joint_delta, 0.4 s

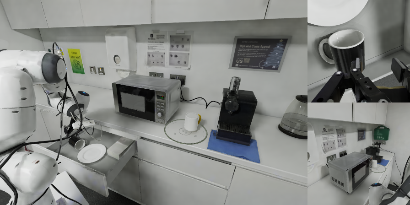R joints 31 20 20 -129 33 146 -67, 293 455 -62, -28 28 -92, -96 -3 29, 55. Camera 38 -539 580, 67 61 -42, 67 -74 -1

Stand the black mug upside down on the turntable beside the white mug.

R685527387594173448830517
